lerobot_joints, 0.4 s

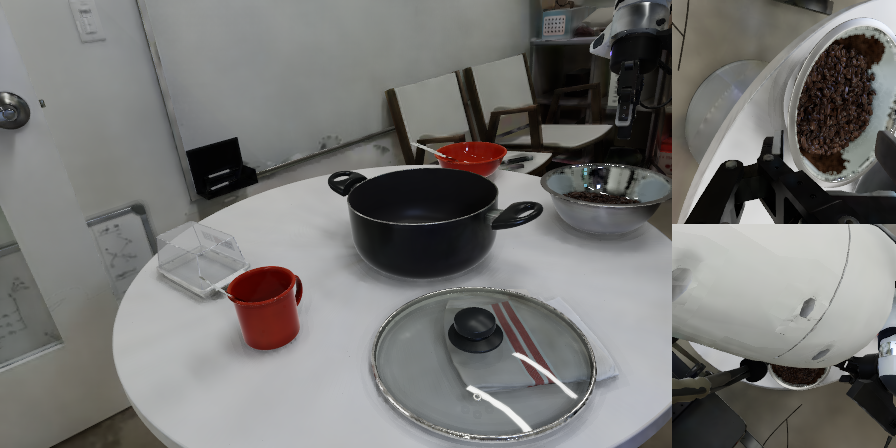R joints -52 51 4 -81 13 102 -63, 433 -400 140, -12 54 -83, -10 83 56, 66. Camera 233 527 398, 65 -63 -42, -73 -68 -12
{"j1.pos": -52.1, "j2.pos": 51.2, "j3.pos": 3.6, "j4.pos": -80.6, "j5.pos": 13.4, "j6.pos": 101.9, "j7.pos": -62.9, "grip.pos": 78}

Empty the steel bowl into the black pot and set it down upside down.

{"j1.pos": -53.2, "j2.pos": 59.7, "j3.pos": 4.3, "j4.pos": -68.4, "j5.pos": 13.5, "j6.pos": 96.8, "j7.pos": -64.8, "grip.pos": 78}
